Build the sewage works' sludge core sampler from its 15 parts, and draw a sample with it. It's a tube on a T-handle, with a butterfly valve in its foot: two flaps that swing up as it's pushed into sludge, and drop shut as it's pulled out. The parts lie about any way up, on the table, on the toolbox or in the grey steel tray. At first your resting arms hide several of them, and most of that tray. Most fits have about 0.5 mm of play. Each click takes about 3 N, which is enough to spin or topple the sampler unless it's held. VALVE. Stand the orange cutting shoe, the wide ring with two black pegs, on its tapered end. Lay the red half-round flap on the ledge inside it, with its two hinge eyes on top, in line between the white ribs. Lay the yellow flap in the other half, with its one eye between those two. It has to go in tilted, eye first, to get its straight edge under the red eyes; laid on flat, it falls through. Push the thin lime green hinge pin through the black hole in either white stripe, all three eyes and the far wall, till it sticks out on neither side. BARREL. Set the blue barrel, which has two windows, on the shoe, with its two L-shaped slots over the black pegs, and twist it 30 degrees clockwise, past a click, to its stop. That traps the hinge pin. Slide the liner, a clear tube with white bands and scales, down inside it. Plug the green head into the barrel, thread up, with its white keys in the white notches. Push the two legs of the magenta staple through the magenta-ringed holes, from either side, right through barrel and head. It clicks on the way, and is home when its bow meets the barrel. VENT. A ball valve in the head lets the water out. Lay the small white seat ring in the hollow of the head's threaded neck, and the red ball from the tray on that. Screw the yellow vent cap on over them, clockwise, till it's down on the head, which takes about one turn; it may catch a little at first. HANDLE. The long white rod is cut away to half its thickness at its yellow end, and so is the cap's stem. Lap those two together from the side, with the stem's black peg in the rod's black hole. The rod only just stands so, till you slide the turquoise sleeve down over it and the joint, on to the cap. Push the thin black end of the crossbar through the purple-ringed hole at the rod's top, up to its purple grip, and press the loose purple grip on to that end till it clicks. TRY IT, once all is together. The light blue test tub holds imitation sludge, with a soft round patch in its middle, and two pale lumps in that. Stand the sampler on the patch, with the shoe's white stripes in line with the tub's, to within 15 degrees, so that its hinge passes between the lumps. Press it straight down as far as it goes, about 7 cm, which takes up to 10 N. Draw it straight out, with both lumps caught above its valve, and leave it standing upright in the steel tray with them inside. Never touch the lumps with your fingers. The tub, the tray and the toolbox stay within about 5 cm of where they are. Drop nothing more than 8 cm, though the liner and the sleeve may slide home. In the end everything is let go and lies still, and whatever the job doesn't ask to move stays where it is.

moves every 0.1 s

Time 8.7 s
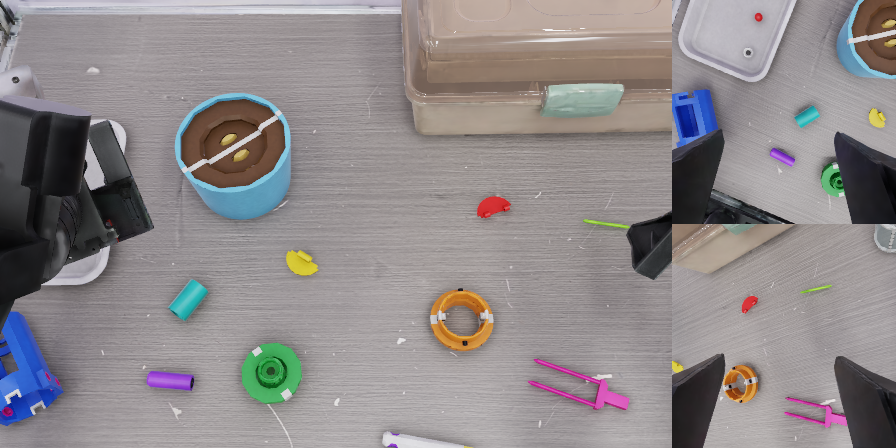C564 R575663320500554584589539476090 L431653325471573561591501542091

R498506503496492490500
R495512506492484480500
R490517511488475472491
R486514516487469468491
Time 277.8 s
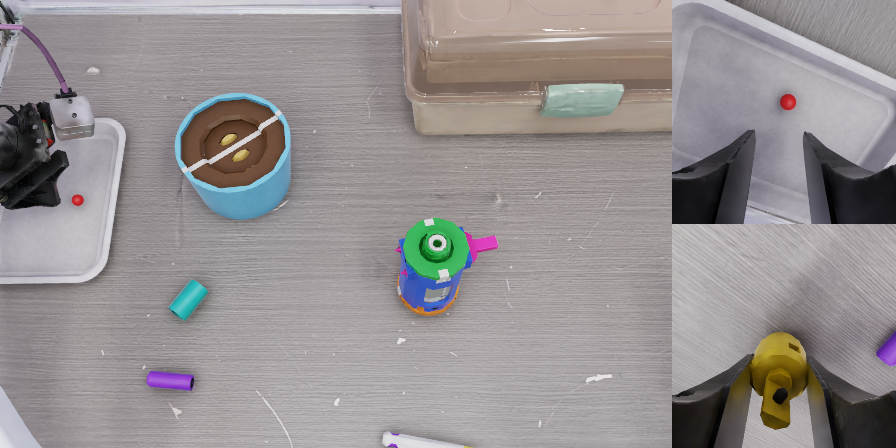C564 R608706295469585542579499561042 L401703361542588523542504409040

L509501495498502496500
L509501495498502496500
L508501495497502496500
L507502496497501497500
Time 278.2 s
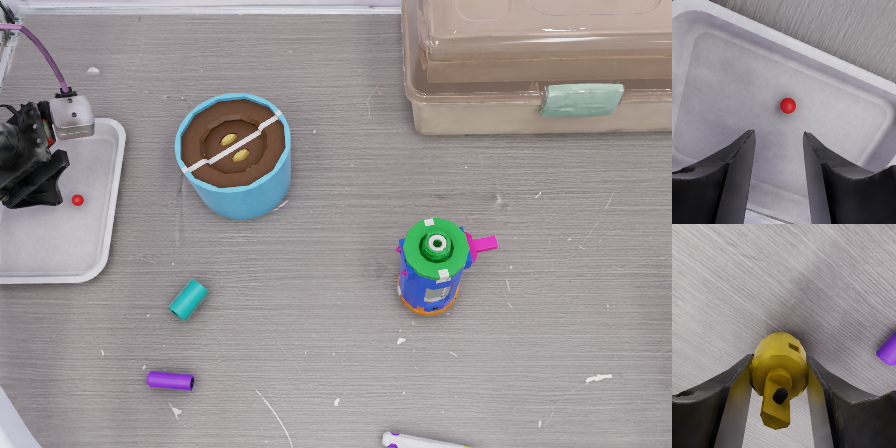C564 R608706295469585542579499561042 L402703361544587523541504409040

L505502496497501498500
L503501497
L502499499
hold
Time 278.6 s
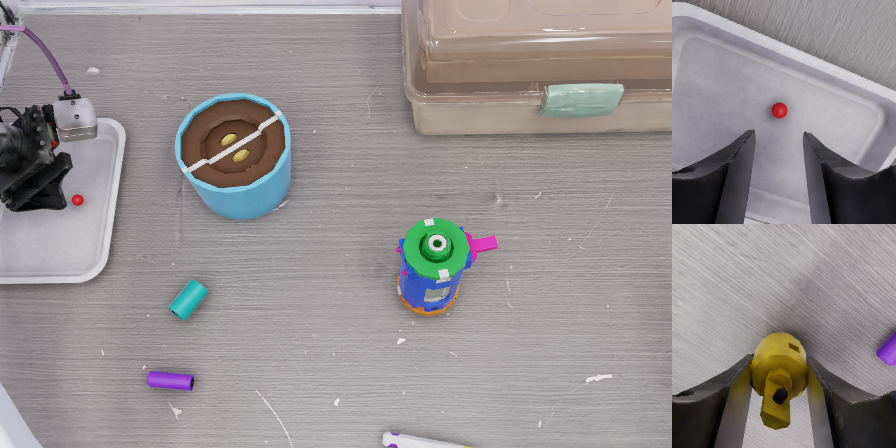C564 R608706295469585542579499561042 L403704360545587521540501409040

hold
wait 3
L500506503501499501500
L501513507503498501500
L503519507
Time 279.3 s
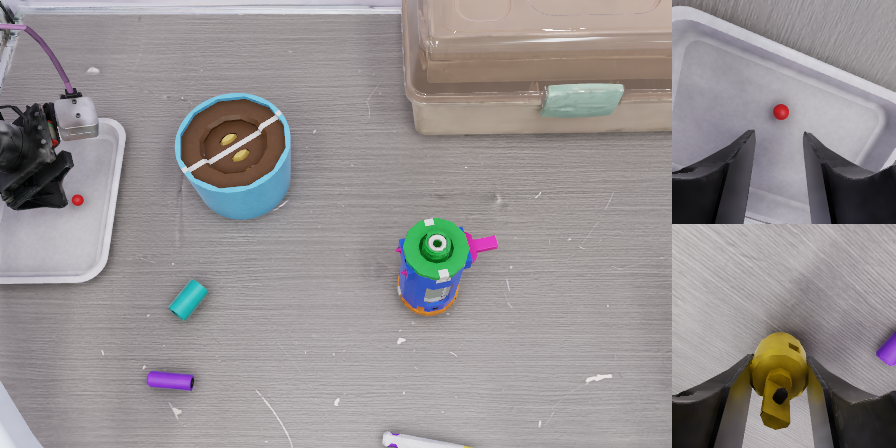C564 R608706295469585542579499561042 L404704360545587521540502408040

L505525505501498500500
L505523502
L504521502
L503518500499498500500
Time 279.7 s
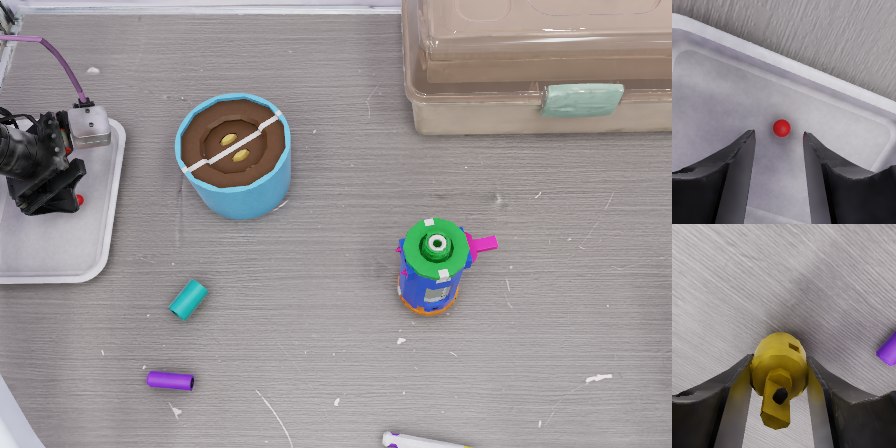C564 R608706295469585542579499561042 L405709361545587521540502408040

L502516499
L502514499
L501512498
L501511497
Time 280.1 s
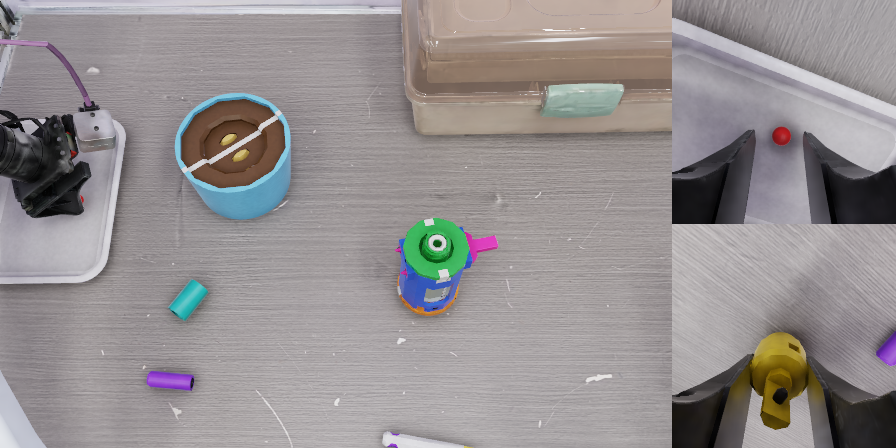C564 R608706295469585542579499561042 L406711361545587521539502408040

L501511497498498499500
L501510496498498499500
L501509497
L501507497
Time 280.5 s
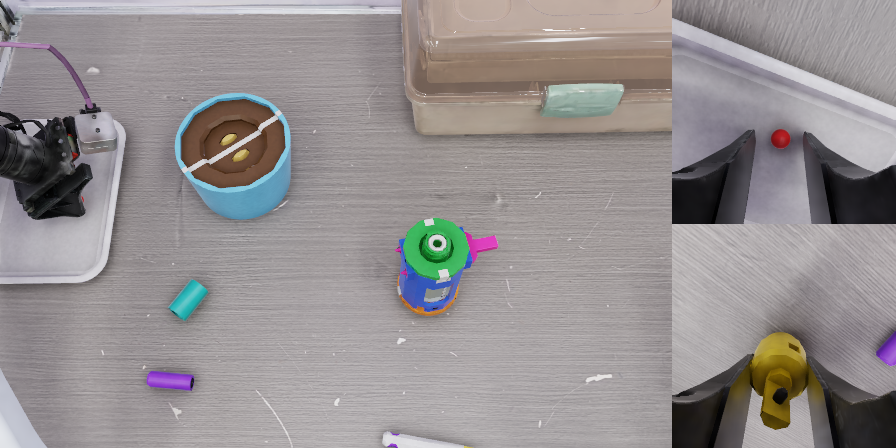C564 R608706295469585542579499561042 L406712361545587521539502408040

L501506497
L501506497
L501505498
L500503499
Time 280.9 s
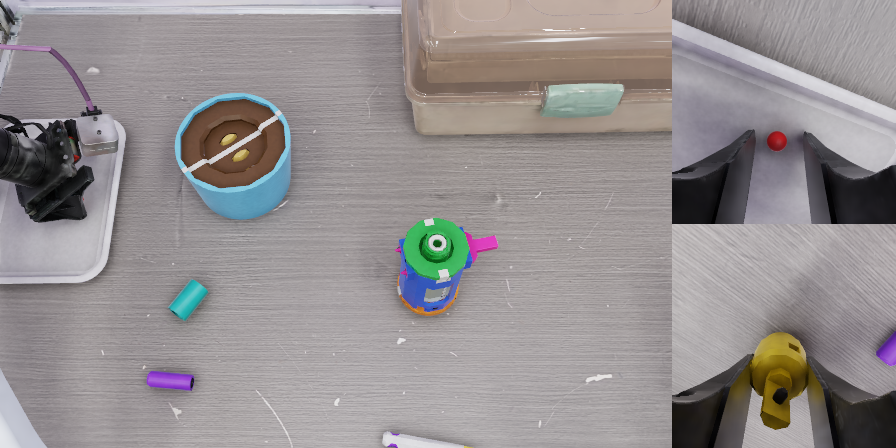C564 R608706295469585542579499561042 L406713361545587520540500409040

hold
hold
L500502499
L499502499
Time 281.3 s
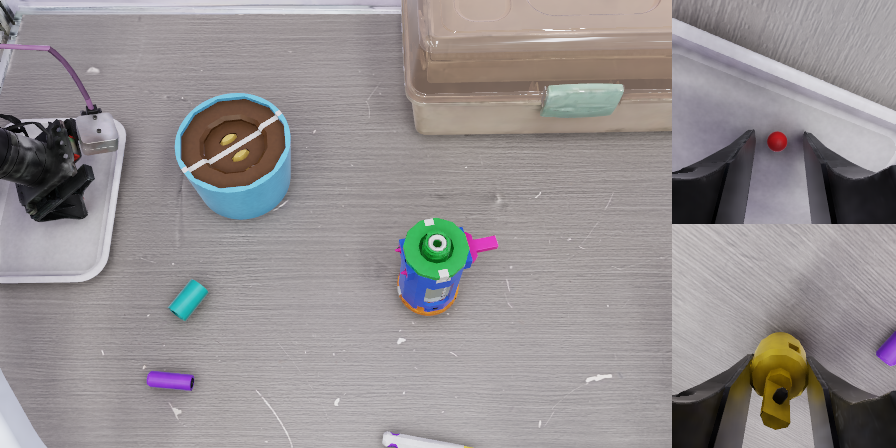C564 R608706295469585542579499561042 L406713361546586521541501409040

L499502499
L499502499
L499502499
L499502499
L499502499
L499502499
L499501499
hold
L499501499499500501472
L499501499499500501472
